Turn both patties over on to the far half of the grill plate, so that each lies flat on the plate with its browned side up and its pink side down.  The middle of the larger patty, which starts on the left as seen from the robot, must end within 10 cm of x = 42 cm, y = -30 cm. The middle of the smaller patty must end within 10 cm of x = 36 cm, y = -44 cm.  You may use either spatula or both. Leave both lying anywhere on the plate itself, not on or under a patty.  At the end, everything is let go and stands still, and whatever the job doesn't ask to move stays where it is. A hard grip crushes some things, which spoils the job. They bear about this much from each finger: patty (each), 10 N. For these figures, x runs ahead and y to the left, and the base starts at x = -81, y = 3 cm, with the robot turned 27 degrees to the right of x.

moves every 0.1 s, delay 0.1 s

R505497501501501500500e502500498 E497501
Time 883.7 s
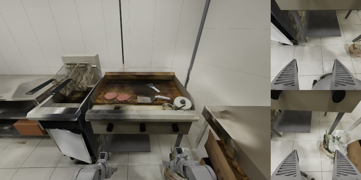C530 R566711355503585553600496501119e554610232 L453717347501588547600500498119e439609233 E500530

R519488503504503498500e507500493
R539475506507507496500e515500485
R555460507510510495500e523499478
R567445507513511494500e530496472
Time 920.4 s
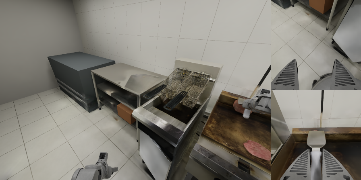C530 R700622401557554561573501431038e609583277 L453717347501588547600500498119e439609233 E500530

R503511504
R497514499
R493516494
R491519491
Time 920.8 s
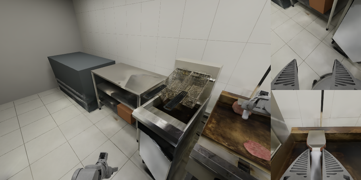C530 R700625402557554562573501431038e608583278 L453717347501588547600500498119e439609233 E500530

R491520490
R490520490
R490519489
R483514482
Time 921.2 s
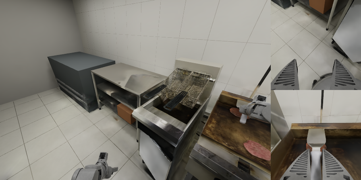C530 R698631399558553562573501431038e607588272 L453717347501588547600500498119e439609233 E500530

R477509475501500500490
R464509458
R455513443500499500490
R453515434
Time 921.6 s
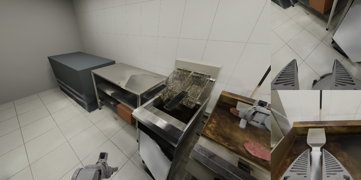C530 R688631388559551563572503431038e605595257 L453717347501588547600500498119e439609233 E500530

R455517431498498501490
R460513429497498501490
R463512427497498501490
R467511425497498502490
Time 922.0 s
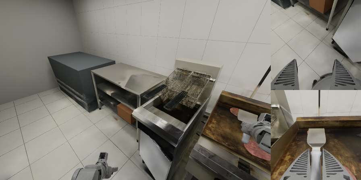C530 R672632363557551564574502433038e599600229 L453717347501588547600500498119e439609233 E500530

R469509423497499502490
R471506424496499502490
R471505425496498503490
R471504427495498504490
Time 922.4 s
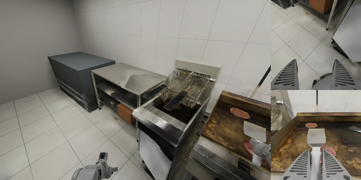C530 R661632335555553564575501434038e590594201 L453717346501588547600500498119e439609232 E500530

R470503426495498505490
R470500429494498505490
R470500430492498506490
R474501441492498505490
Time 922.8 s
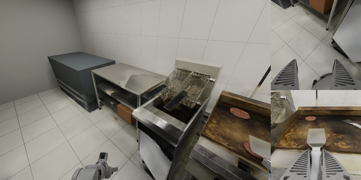C530 R649631309549560563578502437038e578578177 L453717346501588547600500498119e439609232 E500530

R477504449493498504490
R484507465496499503490
R492506477
R495504489
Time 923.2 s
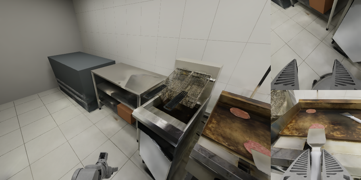C530 R641633293545567560579502439038e569563166 L453717346501588547600500498119e439609232 E500530

R498501495e502494497
Re505497499
hold
R500502498
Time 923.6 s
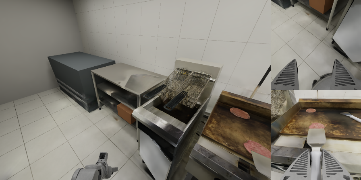C530 R640633292545567560579502439038e567560165 L453717346501588547600500498119e439609232 E500530

R500501498
hold
hold
hold
hold
